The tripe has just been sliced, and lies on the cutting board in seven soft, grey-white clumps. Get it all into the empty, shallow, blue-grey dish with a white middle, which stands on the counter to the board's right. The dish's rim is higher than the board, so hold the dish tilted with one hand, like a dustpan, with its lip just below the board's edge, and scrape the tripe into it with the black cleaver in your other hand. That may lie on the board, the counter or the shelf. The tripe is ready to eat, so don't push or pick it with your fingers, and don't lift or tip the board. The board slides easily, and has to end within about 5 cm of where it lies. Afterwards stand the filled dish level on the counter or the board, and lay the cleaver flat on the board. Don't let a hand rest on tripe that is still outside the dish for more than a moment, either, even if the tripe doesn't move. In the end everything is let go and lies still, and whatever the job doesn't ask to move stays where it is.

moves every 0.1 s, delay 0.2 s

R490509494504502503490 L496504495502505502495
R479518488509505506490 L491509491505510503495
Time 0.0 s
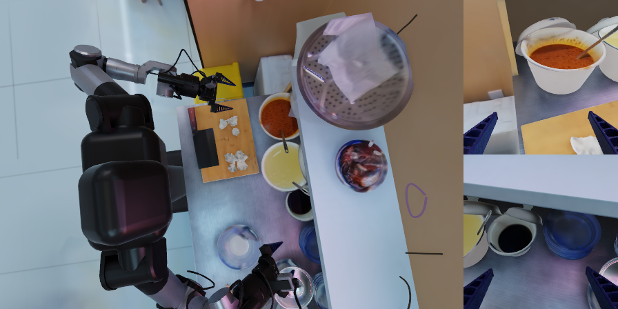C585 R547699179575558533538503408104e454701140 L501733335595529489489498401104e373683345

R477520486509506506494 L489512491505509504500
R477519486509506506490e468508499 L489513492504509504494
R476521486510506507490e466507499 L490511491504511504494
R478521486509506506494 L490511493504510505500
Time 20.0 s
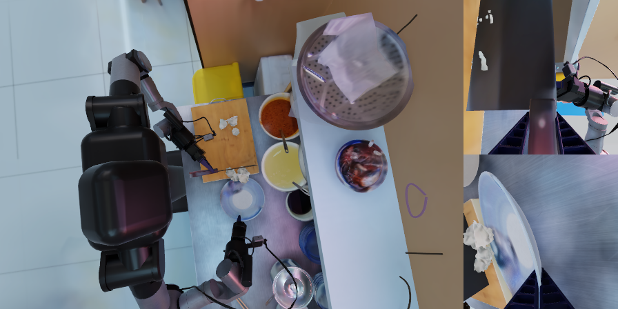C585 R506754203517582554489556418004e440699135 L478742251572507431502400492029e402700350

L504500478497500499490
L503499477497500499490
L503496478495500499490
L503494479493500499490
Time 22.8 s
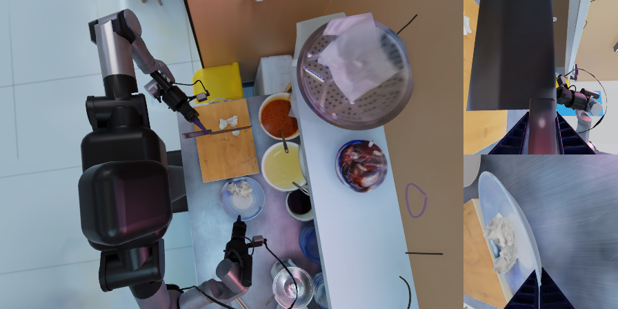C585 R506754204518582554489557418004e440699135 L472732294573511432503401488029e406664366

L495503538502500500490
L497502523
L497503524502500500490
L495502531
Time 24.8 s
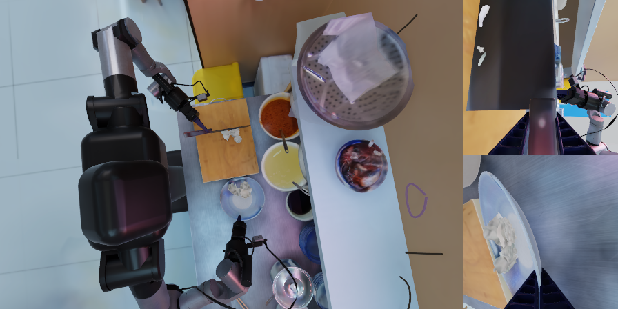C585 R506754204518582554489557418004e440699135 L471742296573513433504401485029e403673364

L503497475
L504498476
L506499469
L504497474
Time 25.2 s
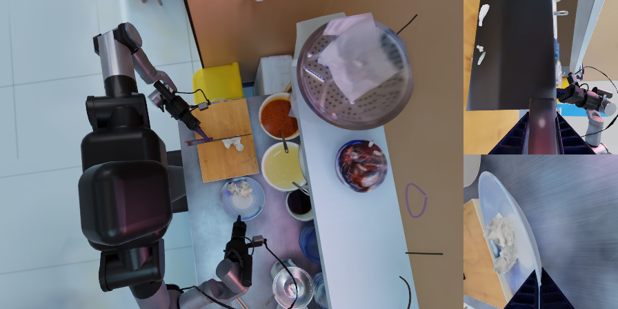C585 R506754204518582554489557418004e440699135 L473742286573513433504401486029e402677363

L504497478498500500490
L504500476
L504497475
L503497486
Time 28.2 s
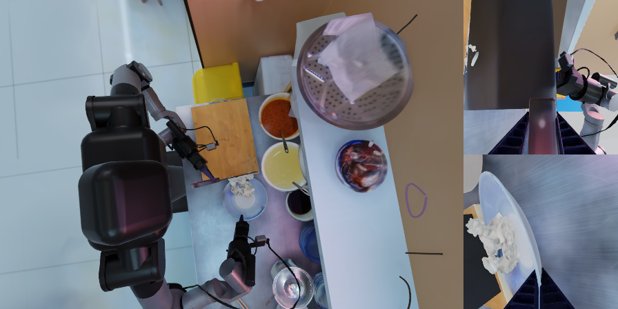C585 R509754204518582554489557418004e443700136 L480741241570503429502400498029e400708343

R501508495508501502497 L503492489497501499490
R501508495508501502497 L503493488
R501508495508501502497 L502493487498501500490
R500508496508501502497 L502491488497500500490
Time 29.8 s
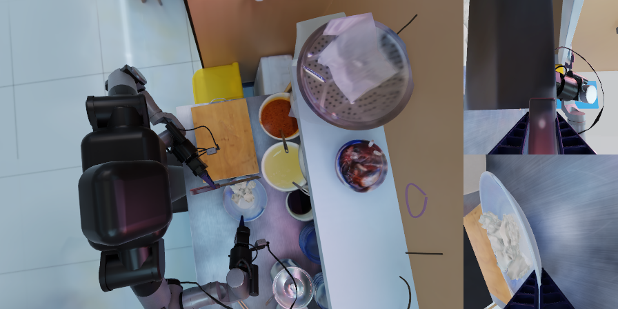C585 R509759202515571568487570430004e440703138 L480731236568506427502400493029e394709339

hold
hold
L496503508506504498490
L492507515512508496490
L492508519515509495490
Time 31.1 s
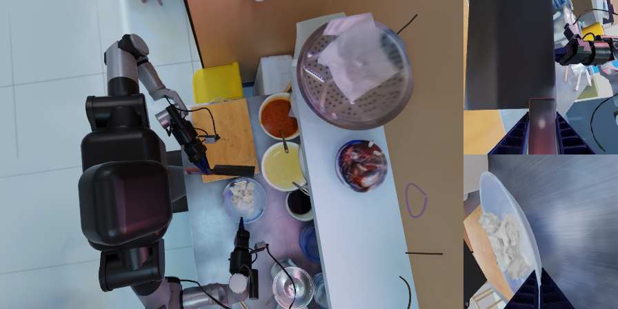C585 R509761200514565574487576436004e440705139 L472738252551532420481414453029e405687360

R500507497504500502497 L496507519515509494490
R500506499504500501497 L497508520515509495490
R500507499503500501497 L497509520515509495490
R499507499503500501497 L499509520515509495490
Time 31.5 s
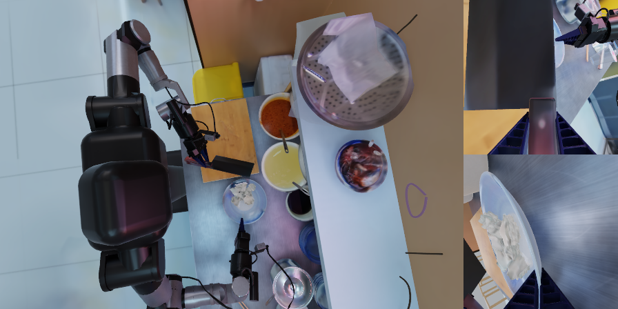C585 R509763199513561578487580441004e441706141 L470742260544546423468428439029e411676365

R499507499504500501497 L500509520515510495490
R498504500 L501508521515509495490
L502508522515509495490
L503508522514509495490
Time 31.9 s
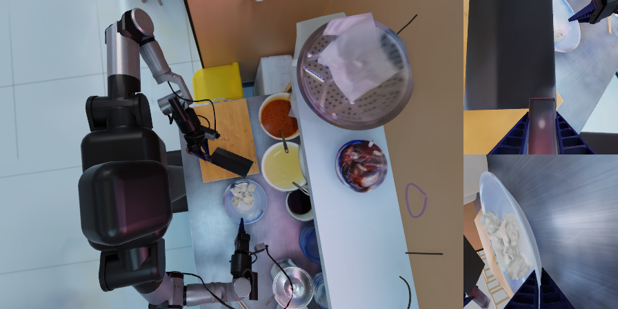C585 R509766199513557581486582445004e442707143 L469746268538559429454445430029e417666367

L505509522515509495490
L505509522515509495490
L506508522515509494490
L507509523515508495490
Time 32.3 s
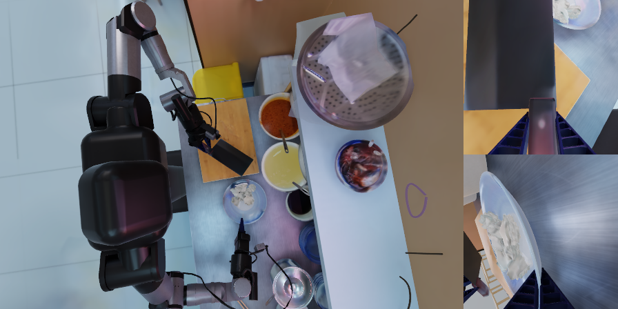C585 R509766199513557581486582445004e442708143 L470749276534570437443462427029e421660367

L507508523515508495490
L507508523515508495490
L506509523514508495490
L506511519512507495490
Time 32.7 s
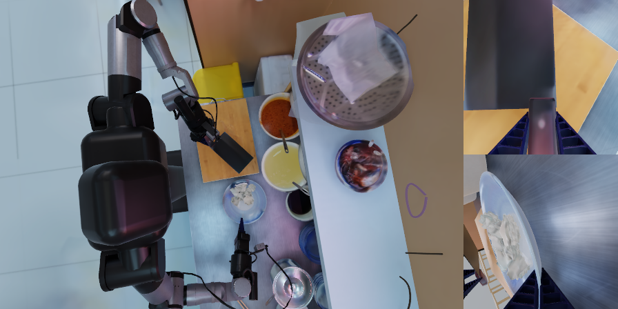C585 R509766199513557581486582445004e442708143 L472753286532581450430484430029e424658367

L505513516511506496490
L503509511507503498490
L503509506
L502511504
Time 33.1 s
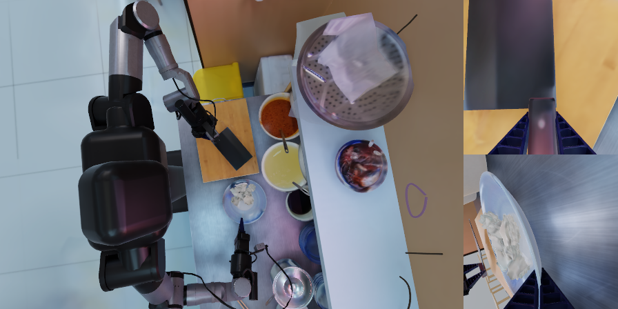C585 R509766199513557581486582445004e442708143 L474758293532586461423500436029e425660367

L500513504
L500510503
L501508503501500500490
L501507503
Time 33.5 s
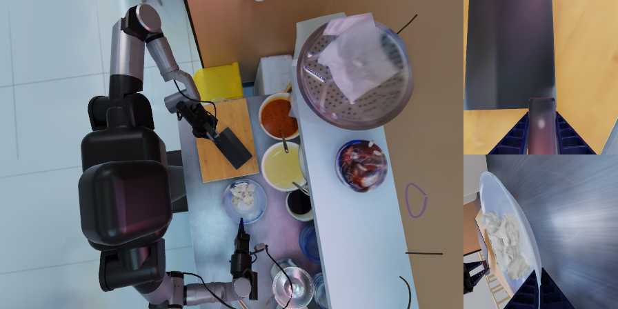C585 R509766199513557581486582445004e442708143 L474761294533586462423501436029e425663367

L501507503
L500507503
L500507503
L500506503
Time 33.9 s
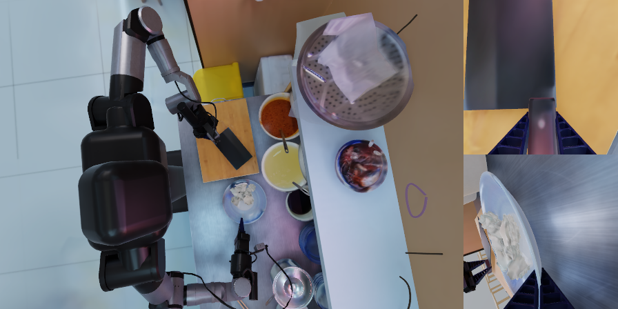C585 R509766199513557581486582445004e442708143 L475763294533586462423501437029e425665367

L501503503
L501502503
L501501503
L501501503
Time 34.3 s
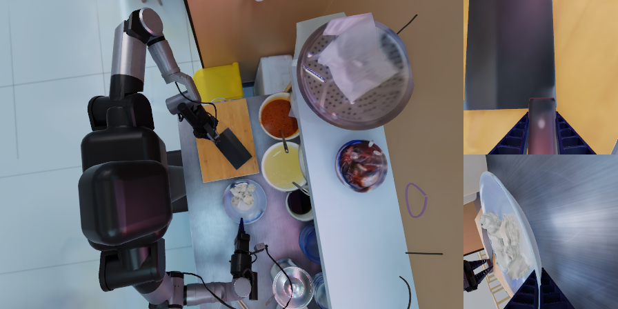C585 R509766199513557581486582445004e442708143 L474765294533586462423501437029e425666367

L501501502
L501501502
L501501502
L501501502
L501501502
R500500500500500500519 L500501502500500500523
R500500500500500500519 L500501502500500500523
R500502499499500500513 L500501501501500500519
R500502498
R500502499 L499499498
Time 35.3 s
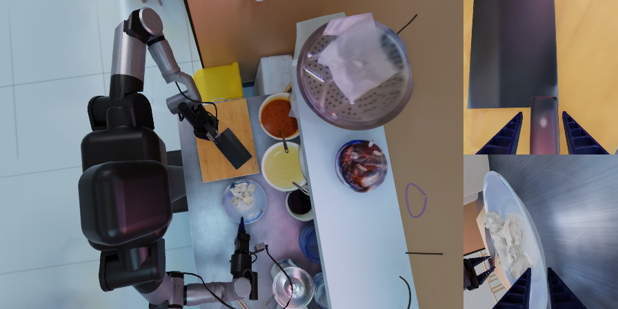C585 R509765199513556582486583446021e442708143 L475765294533586462423501436047e425666367

hold
hold
R499495491 L500491499
R497488482 L501481498
R497486478 L507476493
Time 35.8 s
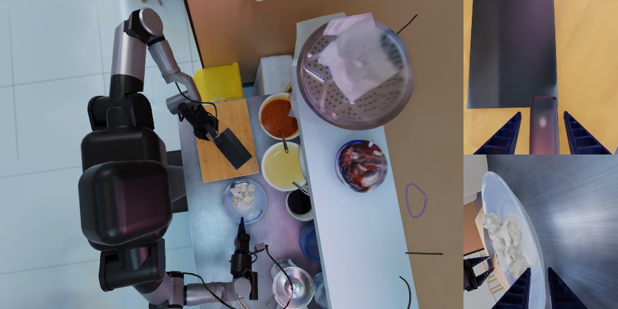C585 R509765199513557581486582445022e442707142 L474765294533587462423501436050e425665367

R496489482 L510478489
R497491486 L511481489
R497494489 L509485491
R498495491 L508488493
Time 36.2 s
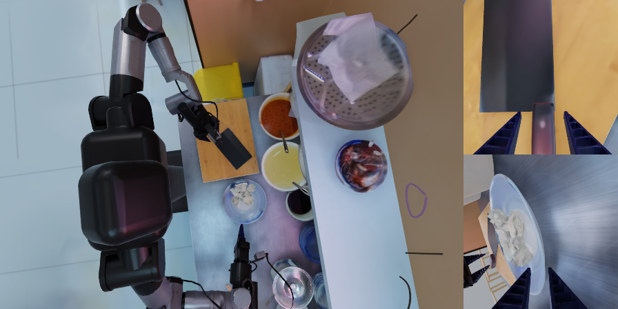C585 R508760191513557581486582445022e441704139 L477757292532587463423501436050e427662367

R498496492 L506490493
R498497493 L505492494
R498498494 L504493495
R498499495 L504494496
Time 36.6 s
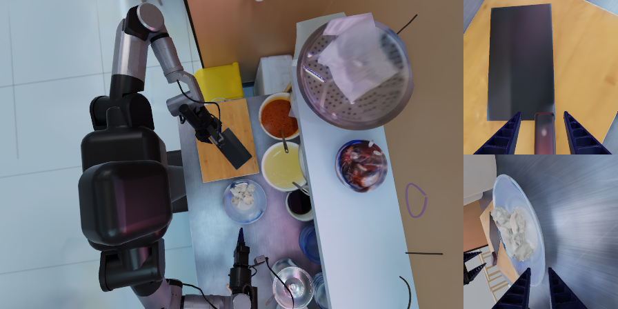C585 R508758188513557581486582445022e441703138 L479752289533587463423502436050e429662367

R498499496 L504495497
R498498496 L504495497
R498498495 L503495497
R498499496 L503496497
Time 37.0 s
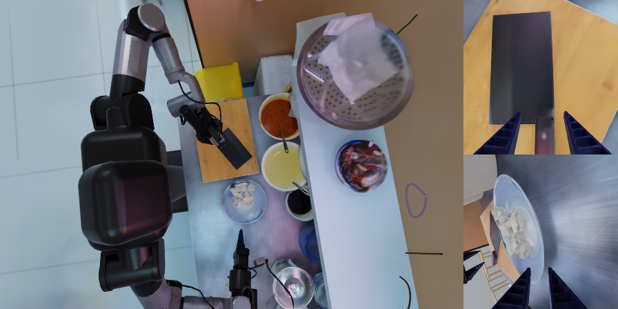C585 R507757187513557581486582445022e440702137 L480750288533587462423501436050e430662366

R498500498 L502498498
hold
hold
hold
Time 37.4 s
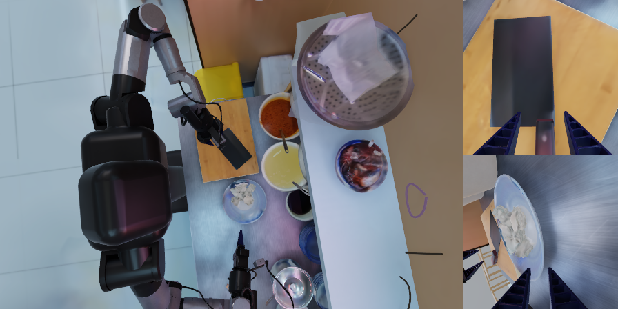C585 R507756186513557581486582445022e440702137 L481749287533587462423501437050e431662366

hold
hold
hold
hold
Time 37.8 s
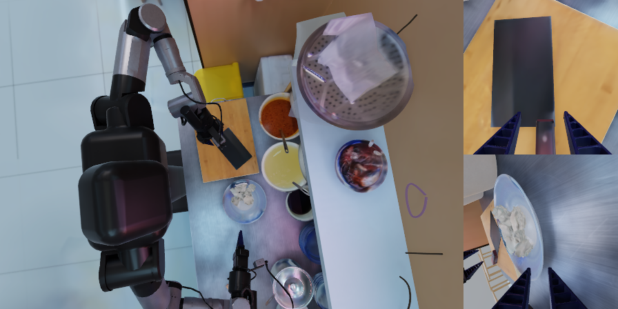C585 R507756186513557581486582445022e440702137 L481749287533587462423502437050e431663366

hold
hold
hold
hold
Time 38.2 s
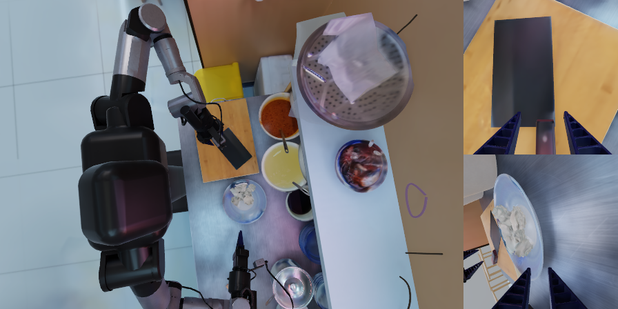C585 R507756186513557581486582445022e440702137 L481749287533587462423502437050e431663366

hold
hold
hold
hold
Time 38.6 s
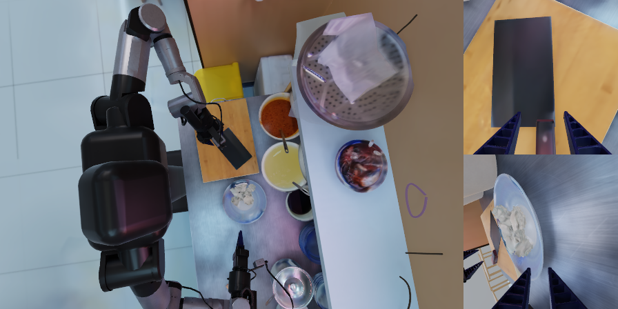C585 R507756186513557581486582445022e440702137 L481749287533587462423502437050e431663366

done
